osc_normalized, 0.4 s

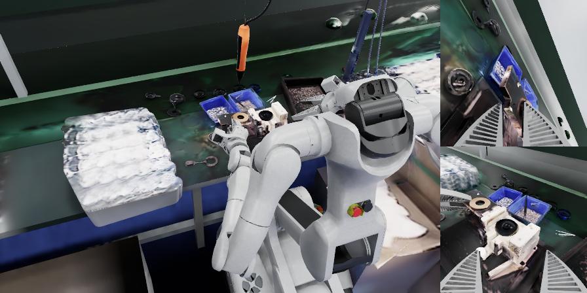R 454 -130 155, 60 53 -61, 69 -73 4, 96. L 510 141 100, 92 -23 -32, 19 -47 86, 30. Camera -528 529 1081, 67 -22 -71, -31 -95 0

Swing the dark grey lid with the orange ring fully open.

[0.233, 0.258, -0.036, -0.113, 0.131, 0.420, -0.41, -0.042, -0.002, -0.185, -0.333, 0.111, 0.142, 0.35]
